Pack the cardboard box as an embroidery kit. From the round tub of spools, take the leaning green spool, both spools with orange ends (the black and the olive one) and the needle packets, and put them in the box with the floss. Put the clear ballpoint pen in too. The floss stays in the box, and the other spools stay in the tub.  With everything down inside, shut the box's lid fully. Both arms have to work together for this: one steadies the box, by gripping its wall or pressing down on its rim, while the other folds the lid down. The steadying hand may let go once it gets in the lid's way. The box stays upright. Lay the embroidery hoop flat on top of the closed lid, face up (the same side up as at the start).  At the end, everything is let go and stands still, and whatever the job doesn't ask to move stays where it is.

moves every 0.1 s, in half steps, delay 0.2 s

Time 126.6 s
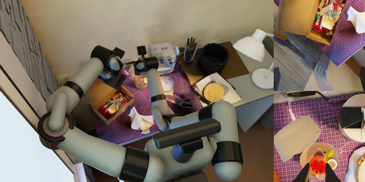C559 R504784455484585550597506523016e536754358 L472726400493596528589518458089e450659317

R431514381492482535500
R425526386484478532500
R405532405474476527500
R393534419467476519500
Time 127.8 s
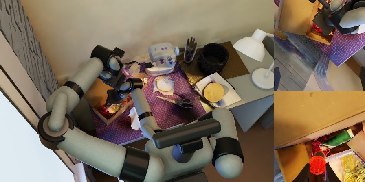C559 R462805418444582511580549534016e527755346 L472726400493596528589518458089e450659317

R500504500500498500507
hold
hold
hold
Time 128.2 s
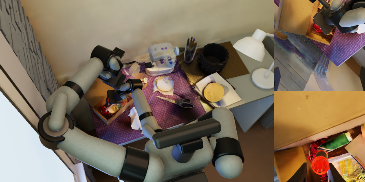C559 R462806418445583511580549535024e528755347 L472726400493596528589518458089e450659317

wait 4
Le519480493
Le541460488
L501490506e556450486
L505486509e564450486
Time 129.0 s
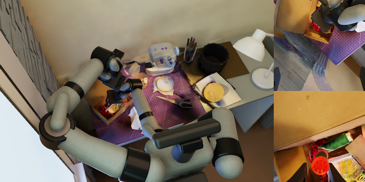C559 R462806418444582510580549535024e528755347 L471728399494596526589517458089e452657316

L500494504e570450485
L495496503e577450485
L495488503e583450484
L491486505
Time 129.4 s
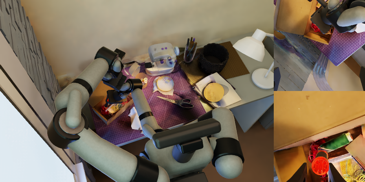C559 R462806418444582510580549535024e528755347 L473728399494596526589517457089e462650315

L485490502
L484496500
L487500498
L495500499
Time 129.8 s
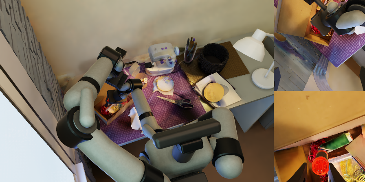C559 R462806418444582510580549535024e528755347 L473726400494596528589518457089e468646314

L495502499
L495502499
L496502498
hold
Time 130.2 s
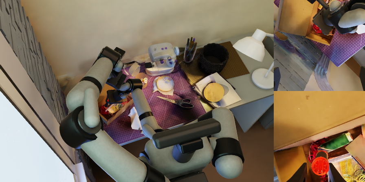C559 R462806418444582510580549535024e528755347 L472726400493596528589519458089e470645313

hold
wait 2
R504484500 L490510506
R511468498 L478520513499502498500
R530442496507496500500 L449548516498506497500
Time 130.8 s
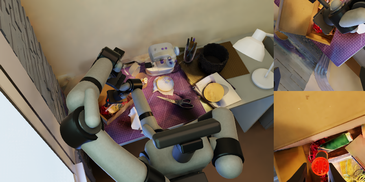C559 R462806418444582510580549535024e528755347 L472726400494596528589518458089e470645313

R545428494513490499500 L426574515497508495500
R566446499527478498476 L413590518493510492500
R576468500538466498476 L408588525494512490500
R594500503546462492489 L416588539493518488500
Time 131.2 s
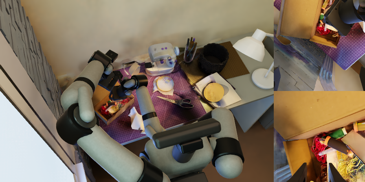C559 R469791418441579515575548547011e538760346 L460738405499596527586515451089e465650319

R595516507548462491500 L422590545493520488500
R573536502538466494500 L433594553493522488500
R562554503529476495500 L443600554490522487500
R535554496514486496500 L453606555491518489500
